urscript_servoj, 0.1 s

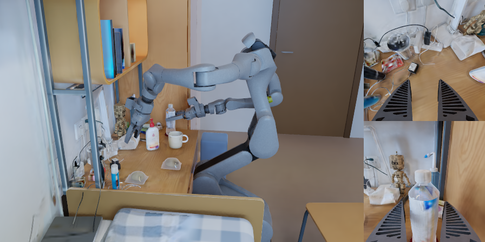R joints -115 -9 0 -132 8 -12 -6, 473 -242 122, 97 0 -26, 0 -100 0, 96. L joints -22 68 97 -106 -118 56 32, 580 244 172, 40 -14 -91, -34 -94 0, 68. Camera 108 1778 843, 13 -93 -34, -99 -14 0
servoj([-2.0085, -0.1612, 0.0009, -2.3075, 0.1400, -0.2029, -0.1088]) # right
rq_move(51) # right
servoj([-0.3894, 1.1889, 1.6873, -1.8477, -2.0650, 0.9738, 0.5639]) # left
rq_move(110) # left

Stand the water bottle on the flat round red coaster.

servoj([-2.0192, -0.1611, 0.0020, -2.3103, 0.1392, -0.1964, -0.1087]) # right
rq_move(42) # right
rq_move(107) # left
